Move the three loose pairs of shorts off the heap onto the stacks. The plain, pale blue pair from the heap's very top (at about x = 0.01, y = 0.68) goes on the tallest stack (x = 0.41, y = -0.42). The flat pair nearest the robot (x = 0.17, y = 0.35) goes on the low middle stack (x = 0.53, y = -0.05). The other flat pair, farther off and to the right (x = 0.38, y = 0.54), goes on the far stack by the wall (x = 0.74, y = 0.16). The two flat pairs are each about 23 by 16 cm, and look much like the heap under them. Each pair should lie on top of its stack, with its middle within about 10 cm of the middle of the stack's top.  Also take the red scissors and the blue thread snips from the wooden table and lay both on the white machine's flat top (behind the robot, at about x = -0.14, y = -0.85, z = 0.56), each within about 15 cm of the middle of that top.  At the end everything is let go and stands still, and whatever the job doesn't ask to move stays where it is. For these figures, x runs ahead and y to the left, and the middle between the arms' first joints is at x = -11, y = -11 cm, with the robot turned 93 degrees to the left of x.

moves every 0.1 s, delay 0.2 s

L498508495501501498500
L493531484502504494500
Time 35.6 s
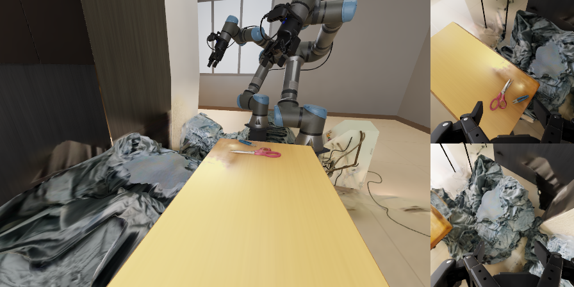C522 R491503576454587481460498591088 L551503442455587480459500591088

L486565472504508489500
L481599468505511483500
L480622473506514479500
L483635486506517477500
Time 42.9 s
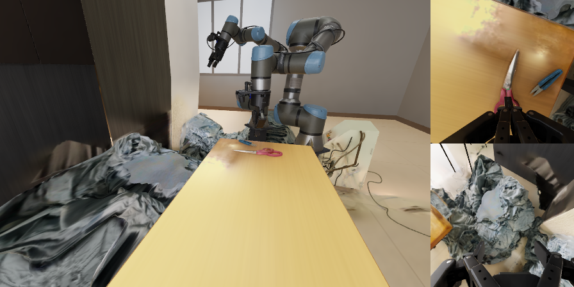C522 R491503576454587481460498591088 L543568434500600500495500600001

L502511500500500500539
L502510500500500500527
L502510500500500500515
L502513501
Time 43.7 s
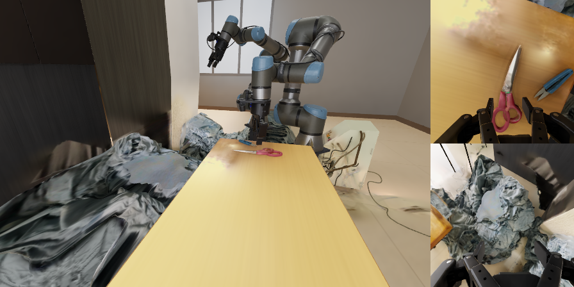C522 R491503576454587481460498591088 L544576435500600500495500600054

L501508500
L501507500
L501506500
L501506500
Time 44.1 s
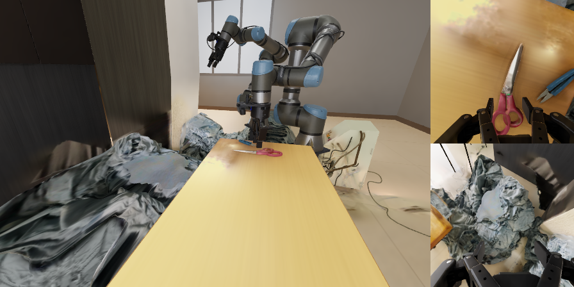C522 R491503576454587481460498591088 L544580435500600500495500600054

L501506500
L501505500
L501504500
L501504500
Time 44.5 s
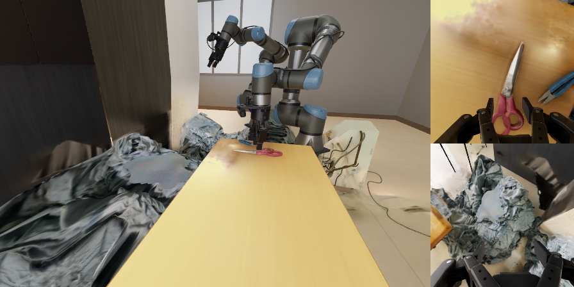C522 R491503576454587481460498591088 L545582435500600500495500600054

L501504500
L501503500
L501502500
L500502499
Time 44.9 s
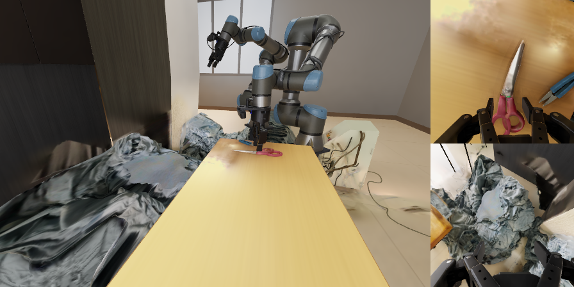C522 R491503576454587481460498591088 L545583435500600500495500600054

L500503499
L500503499
L501503500
L501503500
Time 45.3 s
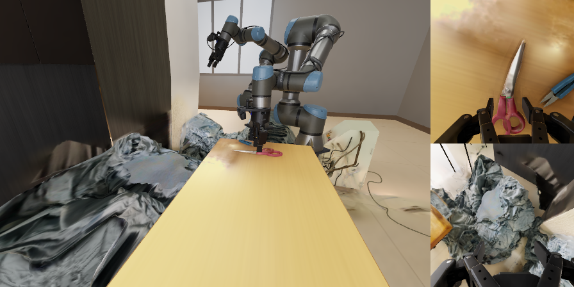C522 R491503576454587481460498591088 L545584435500600500495500600054

L501503500
L500503500
L501503500
L501503500
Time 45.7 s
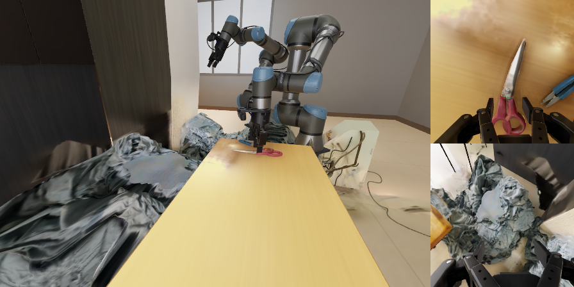C522 R491503576454587481460498591088 L545585435500600500495500600054

hold
hold
hold
hold
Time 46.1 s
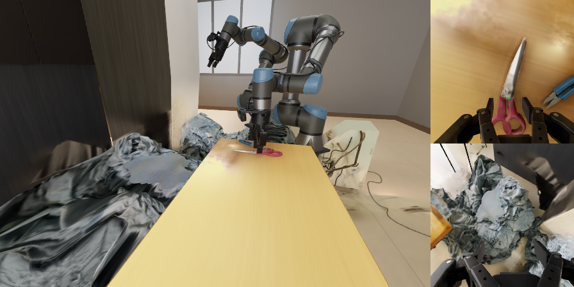C522 R491503576454587481460498591088 L545586435500600500495500600054

L500501500
L500502500
L500503500
L500503500
L500503500
L500502500
hold
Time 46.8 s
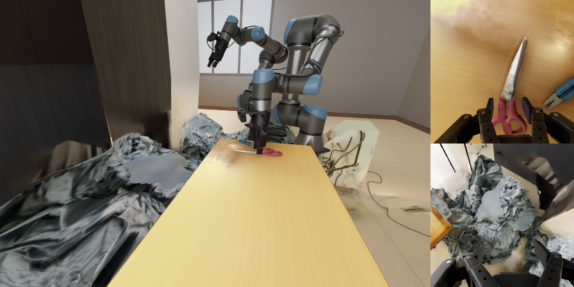C522 R491503576454587481460498591088 L545587435500600500495500600054

L500501500
L500502500
L500502500
L500502500
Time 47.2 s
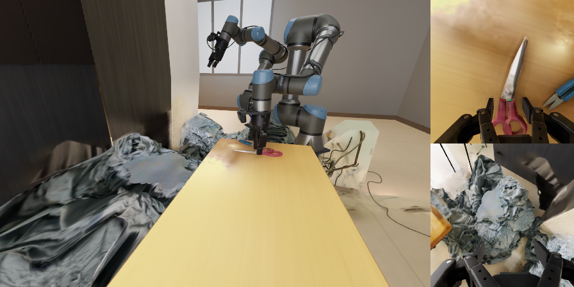C522 R491503576454587481460498591088 L545587435500600500495500600054

hold
L500502500
hold
L500502500
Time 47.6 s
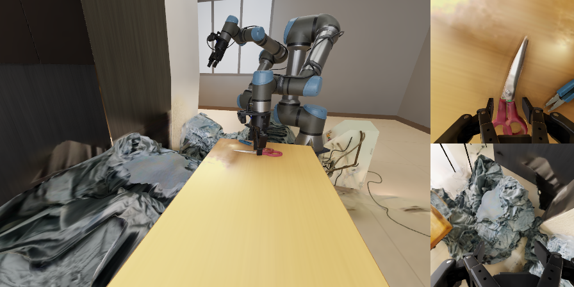C522 R491503576454587481460498591088 L545588435500600500495500600054

hold
L500502500
L500502500
L500502500
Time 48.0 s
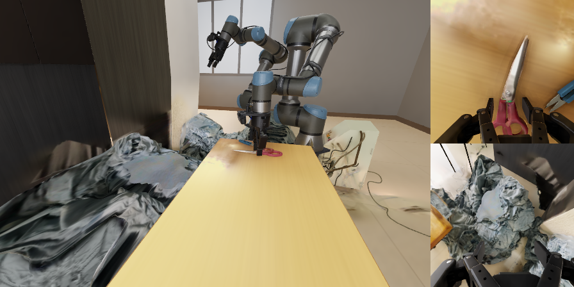C522 R491503576454587481460498591088 L545588435500600500495500600054

L500502500
hold
L500500500
hold
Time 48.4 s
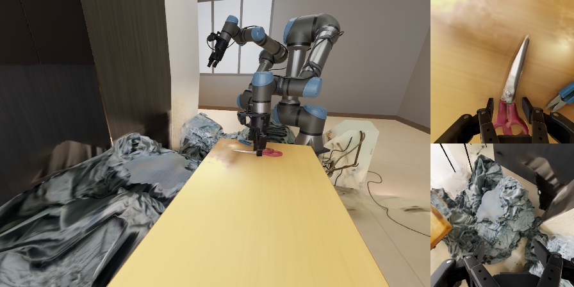C522 R491503576454587481460498591088 L545589435500600500495500600054

hold
L500499500
hold
L500498500500500500460
L500497499500500500460
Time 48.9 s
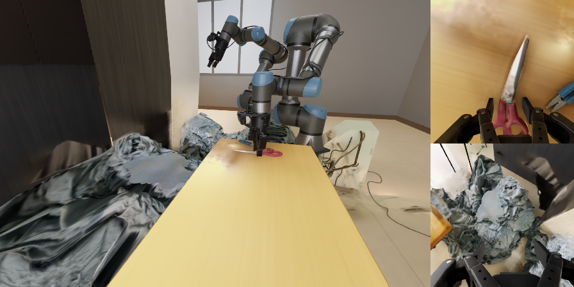C522 R491503576454587481460498591088 L545589435500600500495500600054

L500497499500500500460
L501497500500500500464
L499498499499500500468
L500497500499500500468
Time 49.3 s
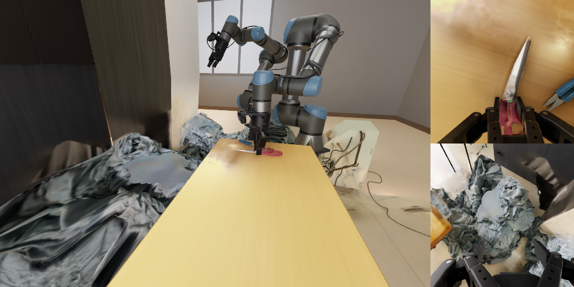C522 R491503576454587481460498591088 L546588436500600500495500600033

L500499500500500500468
hold
hold
hold
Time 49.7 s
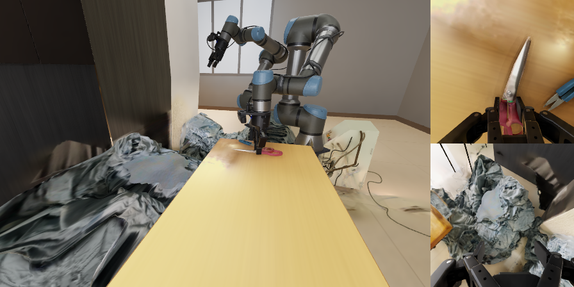C522 R491503576454587481460498591088 L546588436500600500495500600033

hold
L499482499
L499464500
L499446499
L500442500
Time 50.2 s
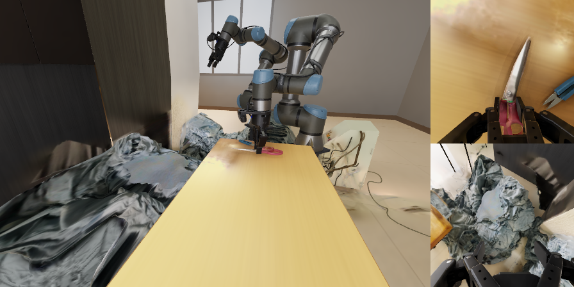C522 R491503576454587481460498591088 L546587436500600500495500600033

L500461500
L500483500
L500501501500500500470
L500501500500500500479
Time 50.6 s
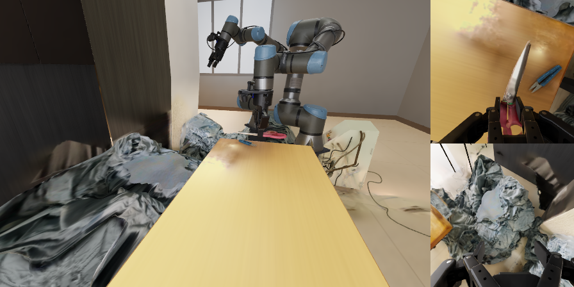C522 R491503576454587481460498591088 L545567435500600500495500600026

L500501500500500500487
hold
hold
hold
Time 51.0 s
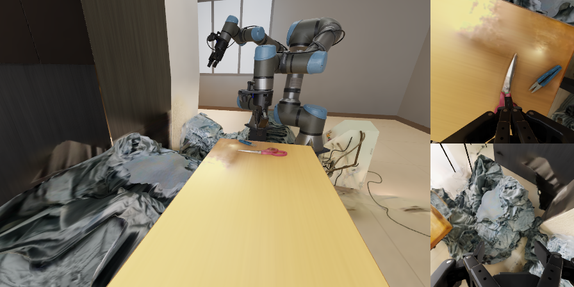C522 R491503576454587481460498591088 L545567435500600500495500600000

L500499500500500500540
L500498500500500500540
L500498500500500500538
L500498500500500500525
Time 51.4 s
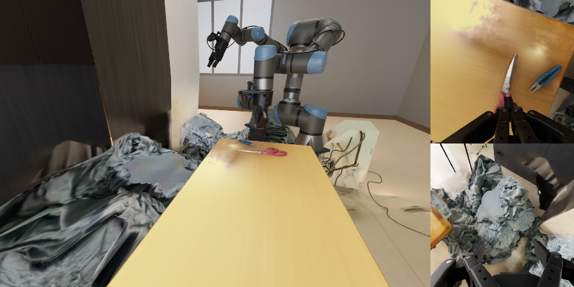C522 R491503576454587481460498591088 L545567435500600500495500600008

L500498500500500500513
hold
hold
hold
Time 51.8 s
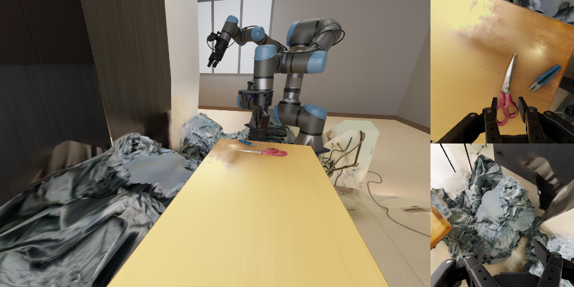C522 R491503576454587481460498591088 L545567436500600500495500600040

hold
L502512499
L508539498500499500500
L515562499
L515557502501498500500
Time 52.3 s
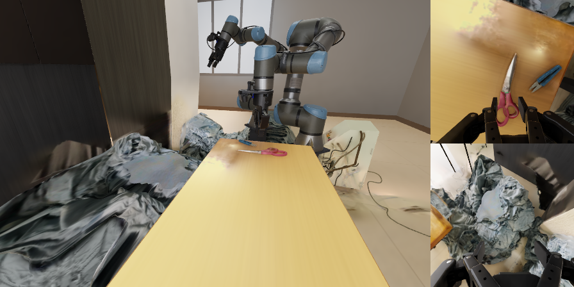C522 R491503576454587481460498591088 L546569435500600500495500600040

L509530502
L502509501
hold
hold
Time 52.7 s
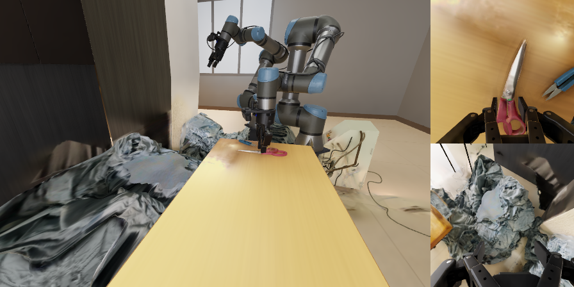C522 R491503576454587481460498591088 L550585435500600500493500600040

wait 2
L500502501
L500503501
L501503501
L500503500
L500503500
L500503500
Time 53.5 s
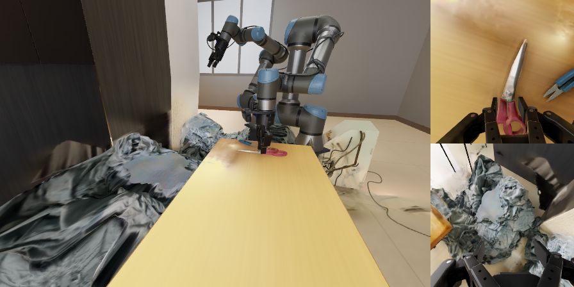C522 R491503576454587481460498591088 L550586435500600500493500600040

L501502501
L501502500
L500502500
hold
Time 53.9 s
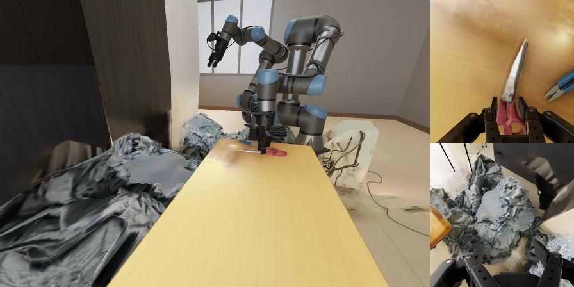C522 R491503576454587481460498591088 L550587435500600500493500600040

L500502501
L500502501
L500502501
L500502500
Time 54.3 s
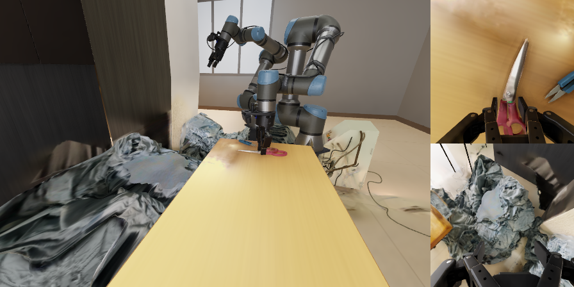C522 R491503576454587481460498591088 L550587435500600500493500600040

L500502500
L500502500
L500502501
L501502501
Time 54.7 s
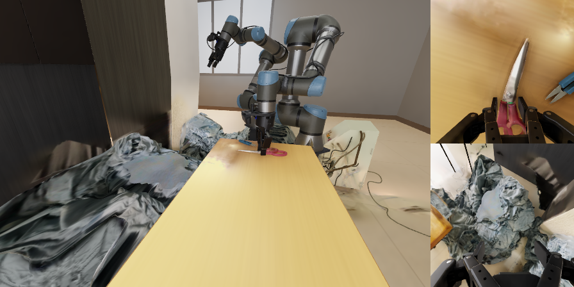C522 R491503576454587481460498591088 L550588435500600500493500600040

L501502501
L500500500
hold
L500499500
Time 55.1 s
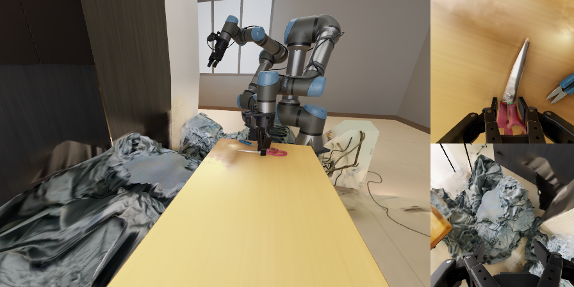C522 R491503576454587481460498591088 L550588435500600500493500600040

hold
hold
hold
L500499500500500500460
L500499500500500500460
